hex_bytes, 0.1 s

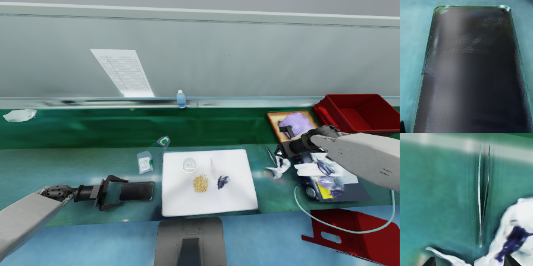R 418 530 186, -4 99 10, 98 2 21, 44. L -334 616 15, 86 51 5, 6 0 -100, 89. Base. Camera 609, 3 88 48, 100 -4 0

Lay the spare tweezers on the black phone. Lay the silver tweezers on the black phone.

7F781F8007F67FC808833800800800800800800012800800800
